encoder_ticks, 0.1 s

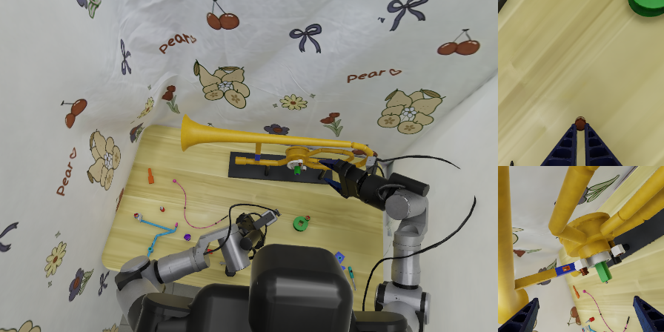R joints -26 -31 -10 -100 -72 74 -39, 493 -166 254, 58 63 -52, -36 -37 -86, 80. L joints -27 33 -51 -119 14 76 74, 342 33 72, 47 -29 -84, -75 -63 -20, 9. Camera 20 56 1292, 41 2 -91, 7 -100 1
1747,1690,1932,907,1232,2890,1604,80,1739,2419,1466,690,2202,2915,2894,9

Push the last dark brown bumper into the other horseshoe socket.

1747,1690,1932,907,1232,2890,1604,79,1698,2390,1413,708,2124,2934,2922,0
